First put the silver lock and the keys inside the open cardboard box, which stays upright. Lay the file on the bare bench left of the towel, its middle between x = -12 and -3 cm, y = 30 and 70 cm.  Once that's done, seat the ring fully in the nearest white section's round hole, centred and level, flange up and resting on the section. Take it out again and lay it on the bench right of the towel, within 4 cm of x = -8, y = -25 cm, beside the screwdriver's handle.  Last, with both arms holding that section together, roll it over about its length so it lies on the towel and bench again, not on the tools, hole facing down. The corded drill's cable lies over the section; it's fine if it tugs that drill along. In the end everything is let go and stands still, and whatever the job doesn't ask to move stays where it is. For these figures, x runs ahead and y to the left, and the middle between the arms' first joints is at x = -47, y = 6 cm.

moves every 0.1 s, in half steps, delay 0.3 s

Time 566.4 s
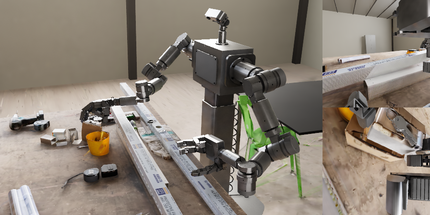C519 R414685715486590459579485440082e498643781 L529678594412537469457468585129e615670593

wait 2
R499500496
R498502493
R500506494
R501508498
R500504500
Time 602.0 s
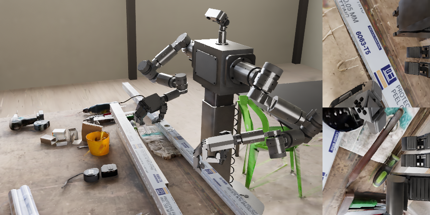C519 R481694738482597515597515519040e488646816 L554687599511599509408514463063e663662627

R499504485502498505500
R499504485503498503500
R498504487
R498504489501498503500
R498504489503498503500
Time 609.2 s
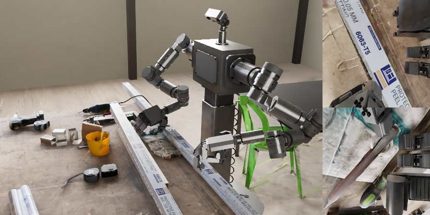C519 R480707726476595521596520521022e495652805 L554687599511599509408514463063e663662627

R500500500500500500493
hold
hold
hold
R500500500500500500493
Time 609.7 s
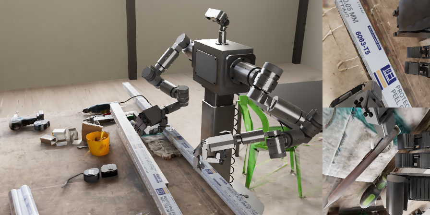C519 R480707726476595521596520521015e495652805 L554687599511599509408514463063e663662627

R500500500500500500493
hold
R500500500500500500505
hold
hold
hold
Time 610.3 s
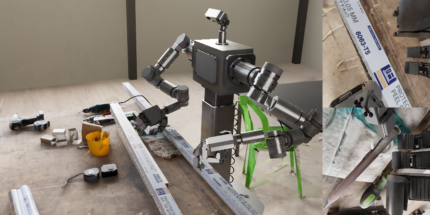C519 R480707726476595521596520521009e495652805 L554687599511599509408514463063e663662627

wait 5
R502496501498500499500
R500492500496500499500
R501492498494500498500
R500492500
R500494500
hold
hold
hold
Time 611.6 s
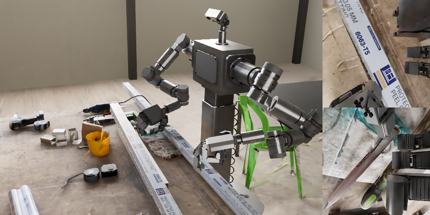C519 R481706727477596519596519520009e494652806 L554687599511599509408514463063e663662627

R502494494496498501500 L498512499500500500505
R505490487494498500500 L496524499500500500505
R505488485494498498500 L498528499
R505490487494498498500 L498524499
R505488487494498500500 L498524499e501498498
R503486484494498500500 L498526499e501498498
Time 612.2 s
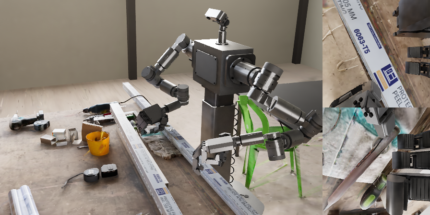C519 R481705725477596516596519521009e494652806 L554690600511599509408514464066e663662628

R504484482492498497500 L497528501
R504490489 L497518501
R505490487496498499500 L500516500
R507486481494496500500 L500522500
R507486481494498500500 L499522502
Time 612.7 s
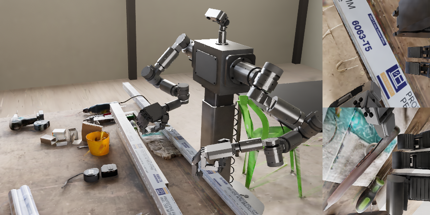C519 R483701722479597510596519521009e494651805 L554697600511599509408514464066e662663630

R507488479494498498500 L500512500500500500486
R508488477494496498500 L500502500500500500486
R506490477494496498500
R506490477494496498500 L500500500500500500485
R509490475496494499500 L500500500500500500484
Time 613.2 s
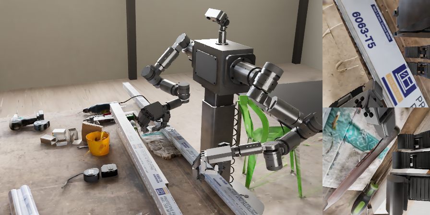C519 R484698717480598505596519523009e494651804 L554701600512599509408514464054e661663632

R509492475496494499500
R509492475496496499500
R509490475496496501505
R507490475496496501500
R507492475496494499500 L506500502
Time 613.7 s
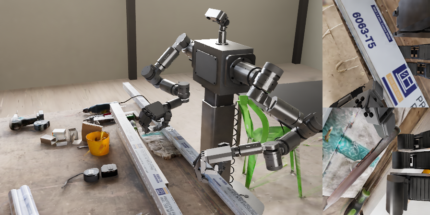C519 R486696710481598500595518526009e494650801 L554701599512599509408514464045e661663632

R509494474496494499500 L509500503
R509494475496496499500 L509500503
R509494474496494499500 L509500503
R507494473498494499500 L511500504
R507494475498496499500 L511502504
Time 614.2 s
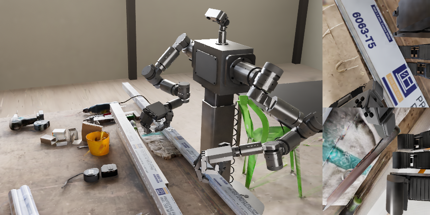C519 R488694704482598495594519530010e495650799 L554701600511599509408514464045e661663633

R509494474498494499500 L506502502501500498531
R509496474498494499500 L502500501500500500532
R509498475498494499500 L500500500500500500513
R507498479 L500488500
R506498483500496500500 L500478500
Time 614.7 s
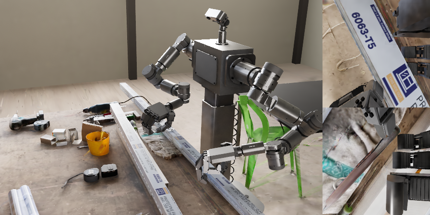C519 R490693698483598493592519533010e495649796 L557701600512599510408514464052e662662634

R505498485 L500478500
R502498488 L500480500
R504498489500498500500 L500482500
R504500489 L500484500
R503500492 L500488500
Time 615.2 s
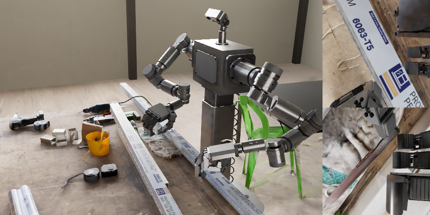C519 R492692692484598491591519537009e496649793 L557697601512599510408515464063e664661633

R503500492 L500490500
R503500492500498500500 L500488500
R503500492 L501488498
R502500494 L501490498e512488485
R502500494 L500492500e512486483
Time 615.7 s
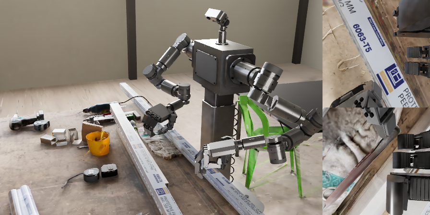C519 R493692690483598491591519538009e497648791 L557693601512599510408514464063e665660631

R502500494 L499492502
R501500496 L500492500
R501500496 L501494498
R501500496 L500494500
R501500496 L500494500
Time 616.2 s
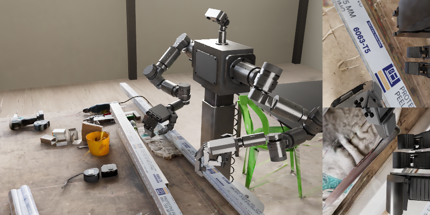C519 R493692688483598491590519538009e497648790 L557691600512599510408514464063e667658628

R501500496500498500500 L500496500e511488487
R501500496 L500496500e512486485
L502496501
R501500498 L500496500
R501500496 L500496500
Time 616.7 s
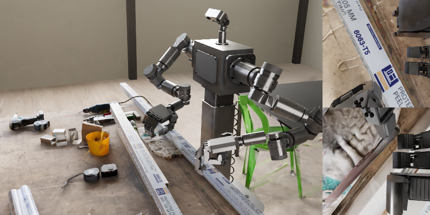C519 R494692687483598491590519539009e498648790 L557689600512599509408514463063e668657626

L500494500
R499500497 L500494500
R499498496 L500496500e509488486
R501498496 L500496500e512486485
L502496501
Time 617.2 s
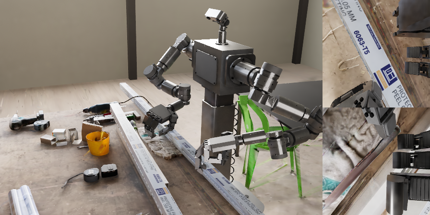C519 R494692687483598491590519539009e498648789 L557688600512599509408514464063e669656625

hold
hold
hold
hold
R504504489502498501500
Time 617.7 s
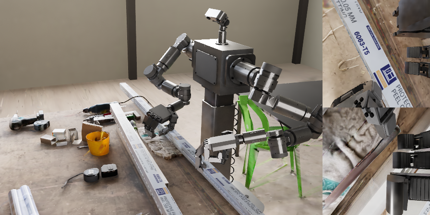C519 R494692686484598491590519539009e498648789 L557687600512599509408514464063e670654623

R508508477
R511508474503498503500
R510508476
R509508475504498501500
R509510475506498502500
R511512474506500502500
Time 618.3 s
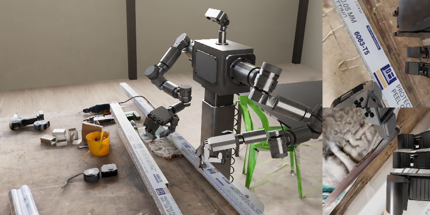C519 R495693682482598493589519540009e501648785 L557687600512599509408514464063e670654623

R510510476506500502500
R510512478505500504500
R508514477505500504500
R510514476508498503500
R510512478508498503500
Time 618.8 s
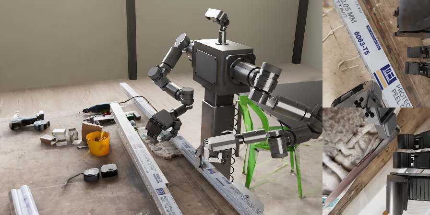C519 R497696676480598497589519542009e506648779 L557687600512599509408514464063e670654623

R510514478505500504500
R510516478505500504500
R500500500500500500500
R500500500500500500500
R501506496
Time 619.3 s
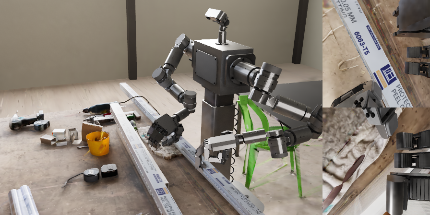C519 R499700670477597503588520543008e512648773 L557687600512599509408514464063e670654623

R501504498
hold
hold
hold
R500496506501486498500
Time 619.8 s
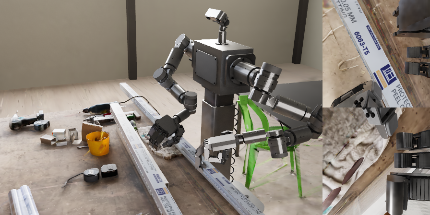C519 R499701669476597504588520544008e513648772 L557687600512599509408514464063e670654623

R500492513501470496500
R493492519503466497509
R495492520503466497509
R495496515501476498509 L492500510500504500500
R495498509501486498506 L485502520499510497500e499492461
R496496505501490498500 L483502524499512496500e498492451
R498496506500490500500 L483500524499512496500
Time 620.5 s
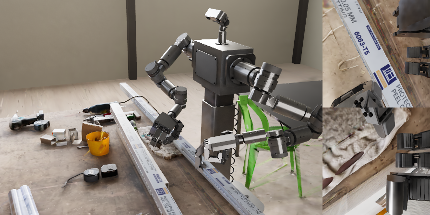C519 R500698672480598499575516564016e498643782 L557687601512599509408514464063e670654622

R497498508500488500500 L484500522497510497500
R498498506501488498500 L484500522497510497500
R497498503502492501500 L488502515499508497500
R498498506502492501506 L488502515499508497508
R497496508501490498506 L486500521499510497508
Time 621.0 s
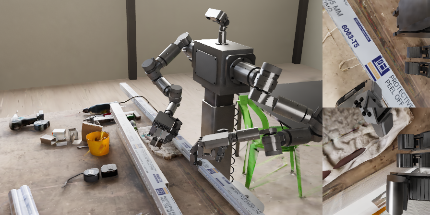C519 R500698674482598497567515572020e493639786 L552687607516598507405517473063e668653612

R495496507501490498500 L484500522499512497500
R497498508500490500500 L484500522499510497500
R497498508500490500500 L484500522497510497500
R497498508500488500500 L484500522498512495500
R498498506500492500500 L488500515499508497500
